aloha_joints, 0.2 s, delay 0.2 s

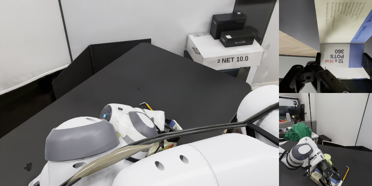R joints 58 84 -48 -131 42 152 95, 346 -268 73, -32 -72 -62, 91 -41 0, 71. Camera 58 344 851, 45 -59 -67, -80 -60 0
[1.004, 1.475, -0.841, -2.282, 0.739, 2.647, 1.659, 0.80]

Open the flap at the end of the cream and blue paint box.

[0.991, 1.481, -0.842, -2.262, 0.719, 2.629, 1.677, 0.60]
